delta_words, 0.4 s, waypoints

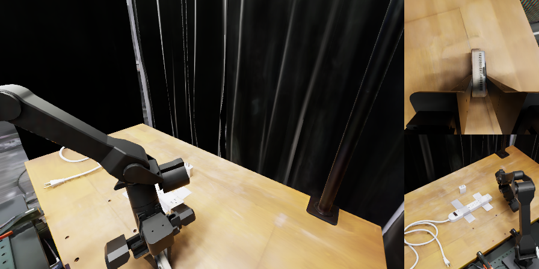R -90 417 207, 24 90 -35, -82 -1 -58, 22. Camera 438, 0 44 90, 100 0 0

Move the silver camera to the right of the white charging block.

R right 7 up 7 away 7 ccw 4 tipleft 1 close 13
